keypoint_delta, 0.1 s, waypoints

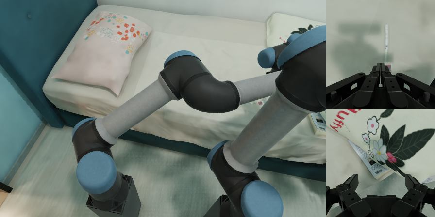R 771 654 525, 15 98 15, 73 -1 -68, 85. L 531 780 707, 0 100 0, 16 0 -99, 1. Camera 864, 0 80 60, 100 0 0

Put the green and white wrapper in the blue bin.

R501500500495500502502501496 L502504498500500505502500496
